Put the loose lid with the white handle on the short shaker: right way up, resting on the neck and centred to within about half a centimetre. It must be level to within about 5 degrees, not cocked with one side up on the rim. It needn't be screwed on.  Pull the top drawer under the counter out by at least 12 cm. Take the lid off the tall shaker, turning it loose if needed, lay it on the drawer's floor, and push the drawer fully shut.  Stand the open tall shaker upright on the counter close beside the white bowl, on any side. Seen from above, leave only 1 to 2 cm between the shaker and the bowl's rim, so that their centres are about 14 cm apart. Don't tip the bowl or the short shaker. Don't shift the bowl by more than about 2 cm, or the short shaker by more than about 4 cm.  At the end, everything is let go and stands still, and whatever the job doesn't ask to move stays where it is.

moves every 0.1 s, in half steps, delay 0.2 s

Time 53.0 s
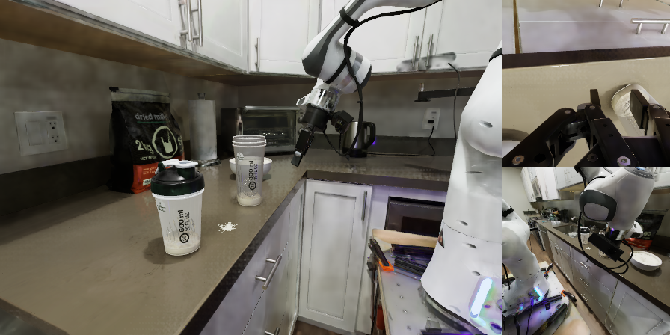C514 R532537430463591482477472407035e611424351

R436394420526472464500
R414416424524472463500
R396438428524472463500
R387452435522472464500
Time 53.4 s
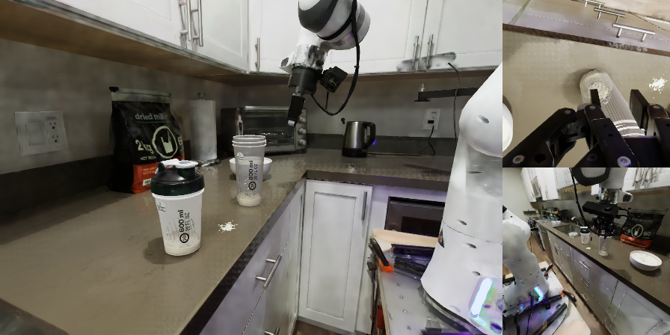C514 R522516417480597490487487402035e616425341

R395490459517478468500
R404522480512482473500
R434546505508488481500
R458556518503492486500
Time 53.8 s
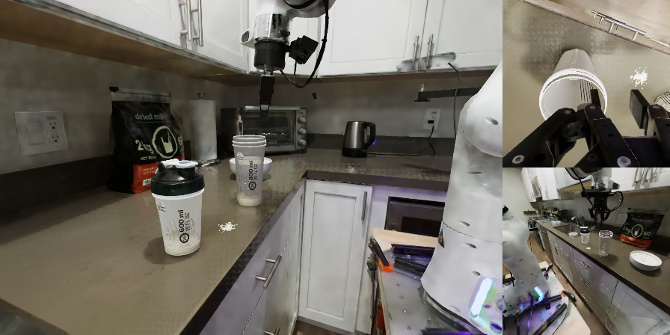C514 R504510406494600498497498400035e608424343

R482542525503496490500
R493524521505498496500
R500510516507498499500
R506504514507496499500
